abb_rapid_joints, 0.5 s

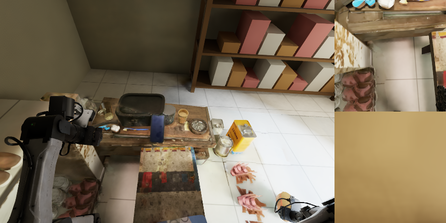R joints -68 156 73 4 -17 -51, 192 -679 39, 32 -6 -95, -25 -97 -2, 65. L joints 11 77 99 -83 5 11, 279 374 592, 49 1 -87, -2 -100 -2, 94. Camera -65 56 1132, 69 2 -72, 7 -100 4
T_ROB_R: MoveAbsJ [-67.7,155.7,73.0,4.0,-16.5,-51.3], vmax, fine, tool0;
T_ROB_R: g_MoveTo 65.2;
T_ROB_L: MoveAbsJ [11.3,77.2,99.2,-83.2,5.0,10.9], vmax, fine, tool0;
T_ROB_L: g_MoveTo 94.0;

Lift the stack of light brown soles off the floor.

T_ROB_R: MoveAbsJ [-67.6,154.6,72.7,3.5,-16.4,-51.5], vmax, fine, tool0;
T_ROB_R: g_MoveTo 61.0;
